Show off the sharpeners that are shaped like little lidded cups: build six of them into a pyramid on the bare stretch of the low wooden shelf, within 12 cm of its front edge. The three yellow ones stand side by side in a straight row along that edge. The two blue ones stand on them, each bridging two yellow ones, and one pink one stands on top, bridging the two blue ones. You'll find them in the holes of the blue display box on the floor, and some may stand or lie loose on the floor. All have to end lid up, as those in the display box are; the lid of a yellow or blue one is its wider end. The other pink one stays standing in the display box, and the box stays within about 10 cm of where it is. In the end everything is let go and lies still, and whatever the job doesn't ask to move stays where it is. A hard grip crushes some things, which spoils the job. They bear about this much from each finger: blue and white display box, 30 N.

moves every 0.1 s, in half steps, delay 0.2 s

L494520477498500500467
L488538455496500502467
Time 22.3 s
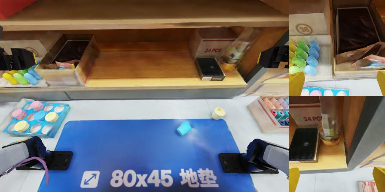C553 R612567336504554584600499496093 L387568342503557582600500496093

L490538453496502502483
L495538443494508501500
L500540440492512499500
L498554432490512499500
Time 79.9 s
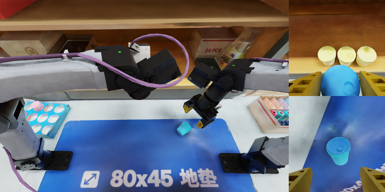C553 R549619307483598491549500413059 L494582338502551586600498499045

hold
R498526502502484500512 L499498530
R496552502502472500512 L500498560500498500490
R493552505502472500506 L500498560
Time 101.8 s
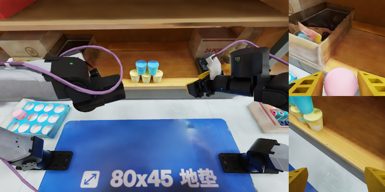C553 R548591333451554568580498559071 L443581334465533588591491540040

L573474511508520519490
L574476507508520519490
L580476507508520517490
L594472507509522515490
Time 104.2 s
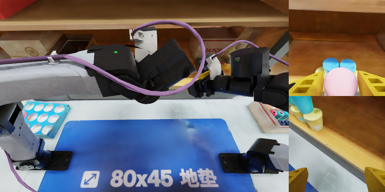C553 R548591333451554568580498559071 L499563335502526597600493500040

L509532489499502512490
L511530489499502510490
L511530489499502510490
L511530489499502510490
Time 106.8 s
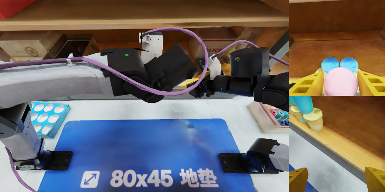C553 R548591333451554568580498559071 L500567340499527596600502501040

L517494560499508494490
L517500552499510494490
L518498548499510494490
L514500545499508492490
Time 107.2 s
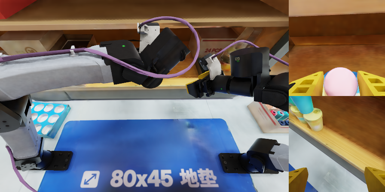C553 R548591333451554568580498559071 L498566349497526596600502502040

L516496542501508492490
L517498536501508492490
L518506526501508492490
L516510520499508492490
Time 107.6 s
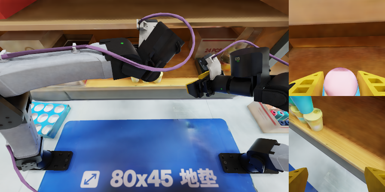C553 R548591333451554568580498559071 L498566354498527596600502502040

L517510516499508492490
L515506515501506490490
L513504515501506490490
L511502515501506490490
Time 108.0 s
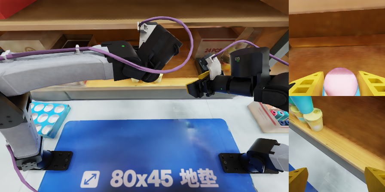C553 R548591333451554568580498559071 L498568355498527596600503501040

L511496515501506490490
L511490513501506488490
L509492513501506490490
L509492513501506490490
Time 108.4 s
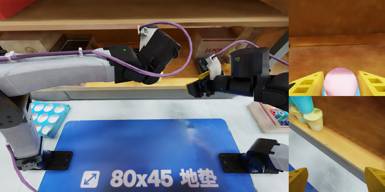C553 R548591333451554568580498559071 L498571356498527596600503501040

L509492513501506492490
L507492513499506492490
L507492511499506494490
L507492509499506494490
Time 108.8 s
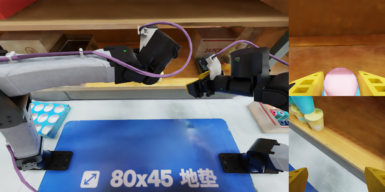C553 R548591333451554568580498559071 L499571356499526596600502501040

L508492505499504494490
L506492503
L502492500
L502492500
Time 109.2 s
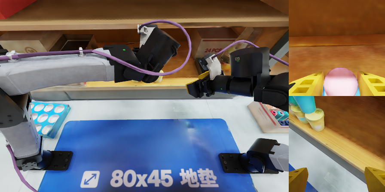C553 R548591333451554568580498559071 L499571357501527596600500499040

L502492500
L500492500
L500492500
L500492500
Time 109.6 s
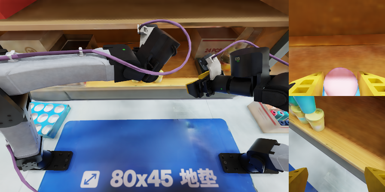C553 R548591333451554568580498559071 L500571357501527596600499499040

L500492500
L500492500
L500492500
L498494500
L498496500
hold
L498500500502500502530
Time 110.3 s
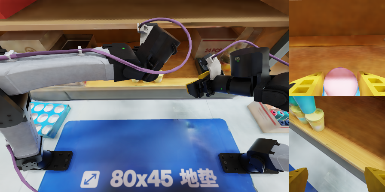C553 R548591333451554568580498559071 L500570357502527596600498498040

L498500500502500502530
L498500500502500502526
hold
hold
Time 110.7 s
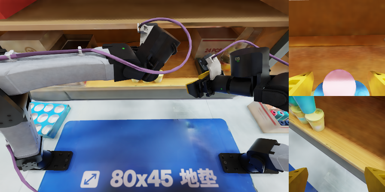C553 R548591333451554568580498559071 L500570357502527596600498498069

hold
L498502480
L500506462500502502500
L497508445
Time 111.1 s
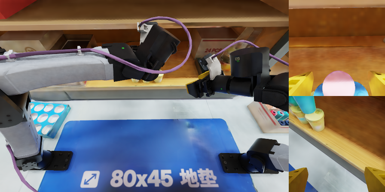C553 R548591333451554568580498559071 L500569357503527596600498498069

L498508432
L496508417
L488512415497496506500
L484518430495494508500
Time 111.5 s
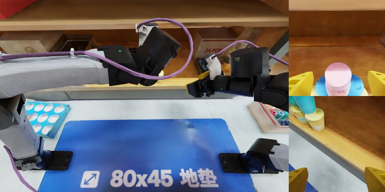C553 R548591333451554568580498559071 L500567351505526597600496496069

L484520438497494510500
L483512446497494508500
L484504450499494506500
L488498453499496506500
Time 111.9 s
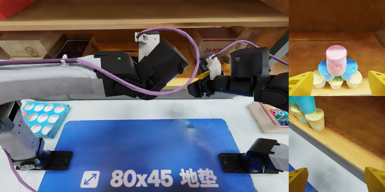C553 R548591333451554568580498559071 L500568340505527596600496496069

L489500467501496506500
L490502473501496508500
L494506475501494508500
L496504474501496508500
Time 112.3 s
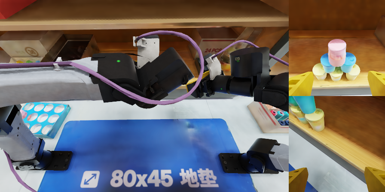C553 R548591333451554568580498559071 L500568334505528596600495496069

L501508472501496508500
L502522474501496514500
L504524474501496514500
L508530481501496516500
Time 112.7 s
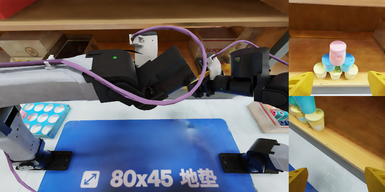C553 R548591333451554568580498559071 L499564331505527596600492497069

L507538487500498518500
L507540491500498520500
L507538493500498520500
L507538493500498520500
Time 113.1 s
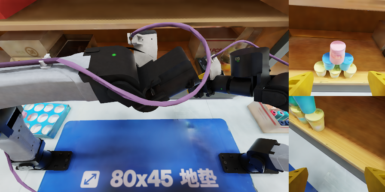C553 R548591333451554568580498559071 L499563329505527596599490498069

L509536493500498518500
L507532493501498516500
L503520494501500512500
L498504498
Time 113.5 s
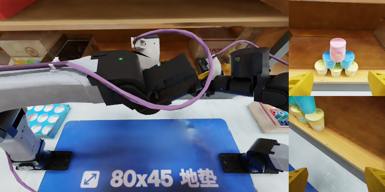C553 R548591333451554568580498559071 L500566329503528596600494498069

L496496500
L496496502
L498496502
hold
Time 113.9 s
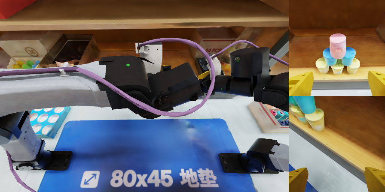C553 R548591333451554568580498559071 L500568328502528596600498498069

hold
hold
hold
hold
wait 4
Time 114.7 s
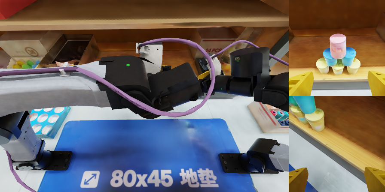C553 R548591333451554568580498559071 L500568328502527596600499498069

hold
hold
hold
hold
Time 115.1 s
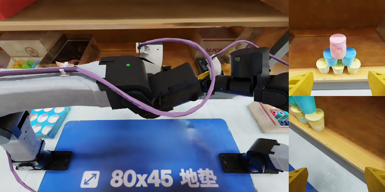C553 R548591333451554568580498559071 L500568328502527596600499498069

done
